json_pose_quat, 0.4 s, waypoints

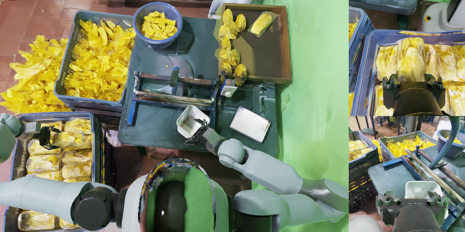R 339 -40 174, 47 53 -70, 79 -61 7, 95. L 268 588 41, 2 -33 -94, -99 -13 2, 74. Camera 47 9 1297, 29 1 -96, 6 -100 1
{"right": {"position": [0.339, -0.040, 0.174], "rotation": [0.141, -0.824, -0.416, -0.359], "gripper": 0.095}, "left": {"position": [0.268, 0.588, 0.041], "rotation": [0.120, 0.741, -0.650, 0.119], "gripper": 0.074}}

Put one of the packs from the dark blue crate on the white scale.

{"right": {"position": [0.358, -0.040, 0.200], "rotation": [0.144, -0.894, -0.255, -0.339], "gripper": 0.096}, "left": {"position": [0.291, 0.526, 0.147], "rotation": [0.111, 0.714, -0.677, 0.141], "gripper": 0.033}}
